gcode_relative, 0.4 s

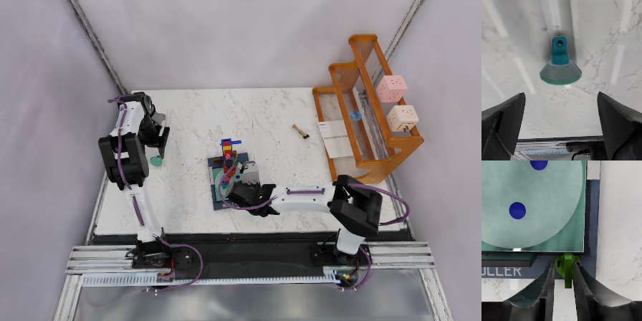R 204 6 39, 65 13 -75, 18 -98 -1, 17. L 382 378 66, -3 0 -100, -11 -99 1, 71. Camera -167 28 953, 50 0 -87, -1 -100 -1

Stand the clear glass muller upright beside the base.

T1 G91 G1 X-0.2 Y-0.2 Z0.1 A0.2 B0.0 C0.0 S18.9
T2 G91 G1 X0.0 Y0.0 Z0.0 A0.0 B0.0 C0.0 S71.5
